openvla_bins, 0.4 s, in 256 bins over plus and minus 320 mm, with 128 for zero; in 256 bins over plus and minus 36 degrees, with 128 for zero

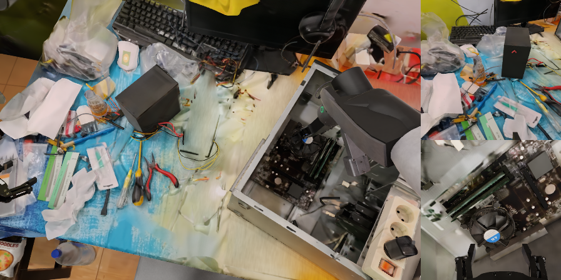R 262 -13 831, -4 28 96, -94 32 -13, 70. L -452 80 743, 44 -43 79, 84 51 -18, 70. Camera 883, 0 -36 -93

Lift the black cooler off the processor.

129 128 132 127 127 129 159 128 128 128 128 128 128 255
